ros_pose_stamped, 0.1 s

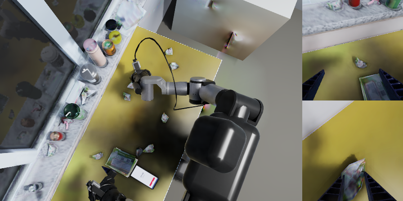R 508 -314 21, 48 -45 -75, -69 -73 0, 37. L 435 318 223, 77 -21 -61, -26 -97 1, 103. Camera 253 53 1429, 7 -16 -98, -91 -41 0
right_pose: {position: {x: 0.5077, y: -0.3144, z: 0.0214}, orientation: {x: 0.870, y: -0.347, z: 0.326, w: 0.130}}
right_gripper: {position: 0.0371}
left_pose: {position: {x: 0.4346, y: 0.3180, z: 0.2228}, orientation: {x: 0.889, y: -0.114, z: 0.438, w: 0.062}}
left_gripper: {position: 0.1034}

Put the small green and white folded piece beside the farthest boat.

right_pose: {position: {x: 0.5079, y: -0.3131, z: 0.0128}, orientation: {x: 0.869, y: -0.346, z: 0.328, w: 0.132}}
right_gripper: {position: 0.0582}
